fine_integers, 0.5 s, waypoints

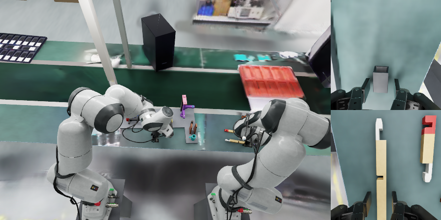R 363 -548 18, 0 0 -100, 99 -13 0, 38. L 366 83 14, -4 25 -97, -99 -15 0, 44. Camera -132 6 1185, 53 0 -85, 4 -100 2
36276,-54843,1761,23633,20683,2,3842,36573,8348,1408,-22452,19236,2903,4435

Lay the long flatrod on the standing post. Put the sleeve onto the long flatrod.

36369,-54848,1450,23612,20716,2,31,36508,8552,1514,-22457,19243,2923,5
